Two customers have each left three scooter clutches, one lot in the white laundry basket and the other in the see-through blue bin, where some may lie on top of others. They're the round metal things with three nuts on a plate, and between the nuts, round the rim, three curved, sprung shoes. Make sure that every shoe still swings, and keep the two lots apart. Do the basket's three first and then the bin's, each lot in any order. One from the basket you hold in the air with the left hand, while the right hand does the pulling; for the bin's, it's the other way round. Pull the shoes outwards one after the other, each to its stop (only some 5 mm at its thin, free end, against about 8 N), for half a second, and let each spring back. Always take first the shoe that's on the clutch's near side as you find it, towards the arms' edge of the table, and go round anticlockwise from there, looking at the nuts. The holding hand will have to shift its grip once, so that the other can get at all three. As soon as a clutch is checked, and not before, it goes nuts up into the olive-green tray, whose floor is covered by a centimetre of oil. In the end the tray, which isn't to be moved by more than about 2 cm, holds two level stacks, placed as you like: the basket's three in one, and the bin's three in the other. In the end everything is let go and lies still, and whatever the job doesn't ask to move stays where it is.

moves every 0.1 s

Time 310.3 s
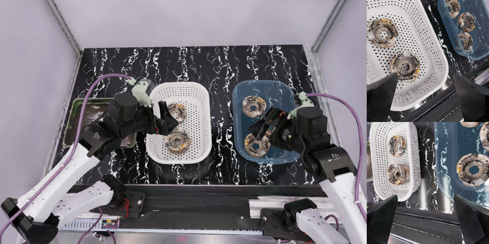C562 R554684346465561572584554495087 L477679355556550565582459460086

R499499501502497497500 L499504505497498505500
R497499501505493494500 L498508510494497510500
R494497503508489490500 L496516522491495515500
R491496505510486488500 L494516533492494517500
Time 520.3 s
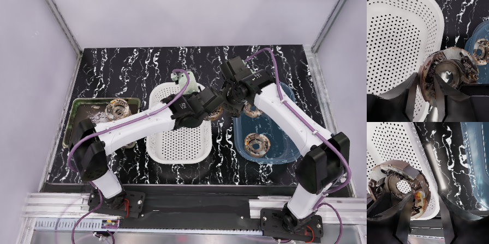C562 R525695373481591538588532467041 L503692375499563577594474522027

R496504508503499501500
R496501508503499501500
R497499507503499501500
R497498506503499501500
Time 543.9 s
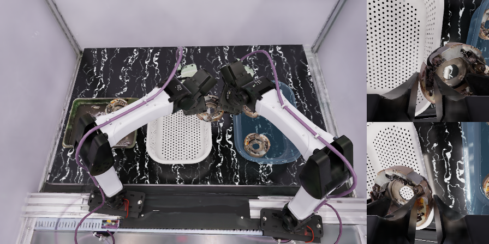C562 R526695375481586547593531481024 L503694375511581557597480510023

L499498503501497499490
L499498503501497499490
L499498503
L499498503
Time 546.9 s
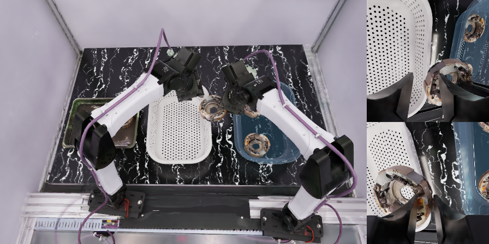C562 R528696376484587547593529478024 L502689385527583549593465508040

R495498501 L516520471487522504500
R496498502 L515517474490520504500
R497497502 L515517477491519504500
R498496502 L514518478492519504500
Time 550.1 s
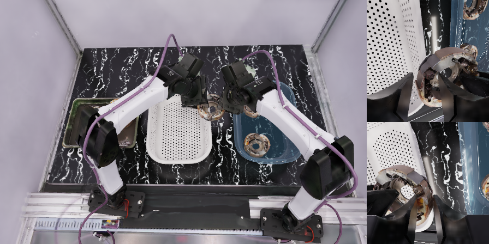C562 R527695376482585549593531479024 L507696380538585537592463492040

L495499494
L495498495
L497498497
L498500499
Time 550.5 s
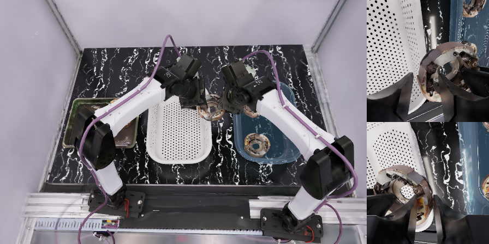C562 R527695376482586549593531479024 L506695379539584537592461492040

L499502499
L500502500
hold
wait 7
L500501501499500500460
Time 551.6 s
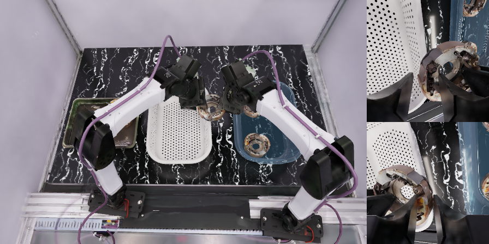C562 R527695376482586549593531479024 L506695379539585537592461492033

L500500501499501501460
L500500501499501501475
L501500501500500500475
R502508498497500498490 L504492502501501498475
R505515495495500496490 L506484503502501495490
R504515495496500496518 L506484503502501495490
R504515495496500496518 L506485503502501495490
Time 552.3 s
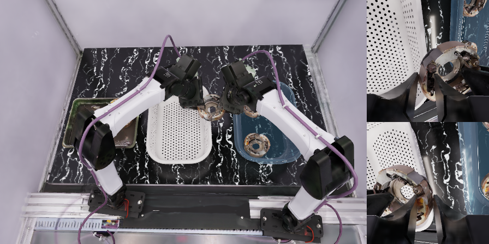C562 R526694377481585550592533479032 L505696378538585536592462492025

R505510495496500496517 L507485503502501495490
R511513490493499493500 L511480505505501493490
R518516483488498489500 L515472509508500490490
R525516480485497486500 L516468511509500488490
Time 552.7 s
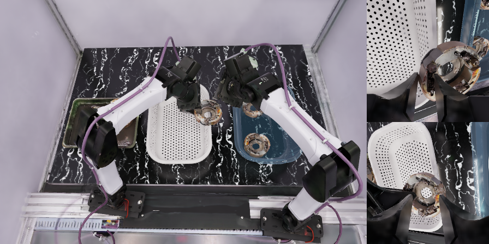C562 R524683380476578558590541483042 L503700377533589531594467494025

R540524472482495482500 L510468511509498489490
R554535467480493479500 L504469511509496489490
R552547466479494478500 L503470510509496490490
R541551469479495480500 L504470509509497490490
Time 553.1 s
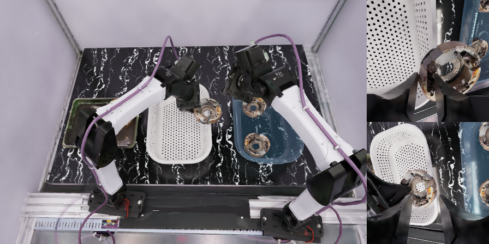C562 R531676378477577559591538485042 L502699378534588532594466495025

R536555468478494480500 L502472507508496490490
R530559471477494481500 L504475506507497491490
R542558468477494480500 L495477506507495492490
R539556469478495482500 L497478506506495492490
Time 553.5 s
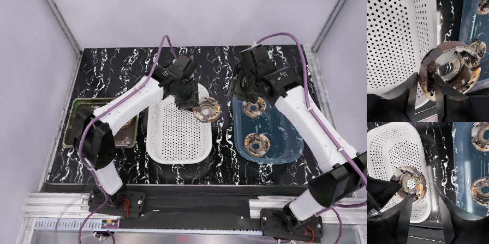C562 R535676377479579557593534488042 L501698378534588534594466496025

R535555470479496483500 L498478505506496492490
R540553467479494483500 L494478505506495492490
R535556468478495483500 L496479504506496492490
R532557470478495484500 L498479503506496492490
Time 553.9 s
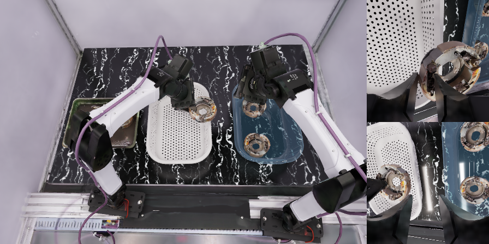C562 R540676375481579558594531489042 L498697378533588534594466498025

R539555468478495483500 L494479504506495493490
R535556469477495484500 L498480504506496493490
R535556469477496484500 L497481504506496493490
R540558467477495484500 L488481504506495494490
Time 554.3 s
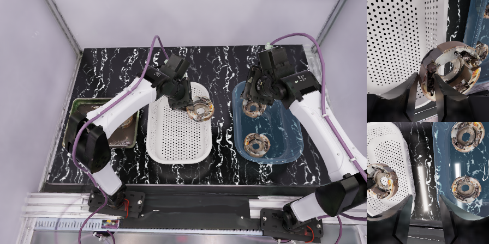C562 R545676374482580558596528490042 L495697378532588535594466500025

R535559467477494484500 L490482503506496494490
R531559468477495485500 L493481503506496493490
R535558467477494485500 L489481504506496494490
R531558469477495486500 L493483503506497494490
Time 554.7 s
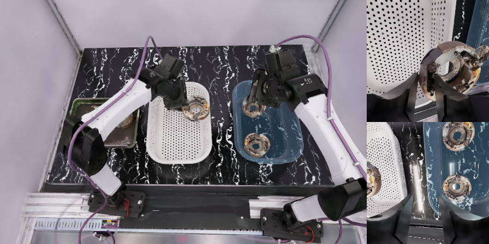C562 R551678372485581556597524492042 L491696379531588537594466503025

R541562465477494485500 L484485503505496495490
R534557468478495486500 L489485502505498495490
R530556469478495487500 L492484502505499495490
R531559469478494487500 L483485500505499495490
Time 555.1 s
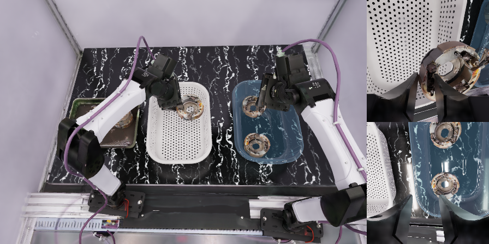C562 R558680370488582556598519493042 L486696379529588538594466507025

R528560471478494488500 L487486500505499495490
R535567468477494487500 L476487499505498495490
R539568468478493486500 L470486500505498495490
R533563469479493487500 L479486499505499495490
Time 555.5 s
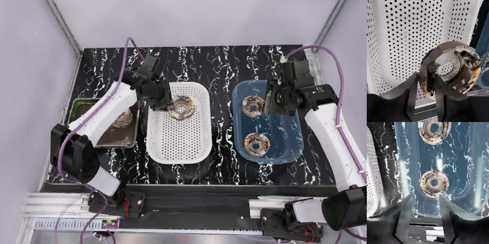C562 R565686367491584553599514494042 L476696379526588539594467511025

R524556471480494489500 L489487499505500495490
R517556474481493490500 L488488498505501495490
R517564474480494490500 L479491497504501496490
R519572472479494490500 L467491497504499496490
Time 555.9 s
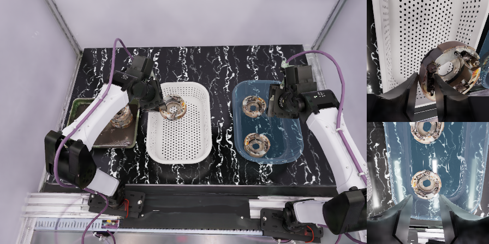C562 R567690367493584553599510498042 L469696379525588540593467514025

R517566472479495491500 L473489500504499496490
R516558473480496491500 L486489499504501496490
R514556474481497492500 L487492497503503495490
R513561474481497493500 L479494495503502495490
